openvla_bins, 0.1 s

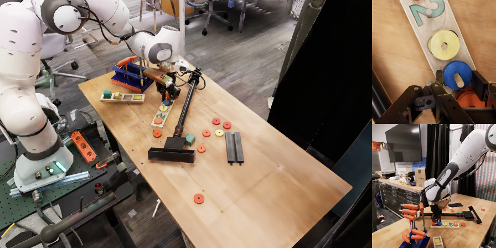R -89 -107 1249, -9 81 58, -78 -42 46, 35. Camera 862, 0 -69 -73

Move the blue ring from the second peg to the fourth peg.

128 128 128 128 128 128 0
